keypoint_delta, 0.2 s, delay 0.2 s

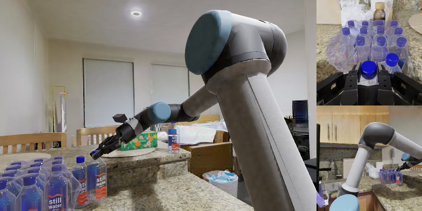R -233 161 681, -75 50 -44, -50 1 87, 27. Camera 357, 0 -2 100, 100 2 0

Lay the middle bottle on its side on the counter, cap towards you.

R510497499486501524513500477
